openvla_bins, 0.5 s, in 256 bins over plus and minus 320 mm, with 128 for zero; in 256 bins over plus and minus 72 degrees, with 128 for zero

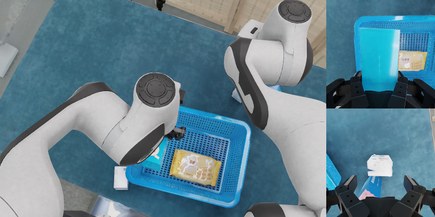R 277 -109 990, 1 29 96, 63 -74 22, 85. L -12 67 873, 0 31 95, 97 25 -8, 50. Camera 1090, 0 -30 -95

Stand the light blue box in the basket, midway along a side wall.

128 137 156 128 128 128 254 127 138 161 128 128 128 149
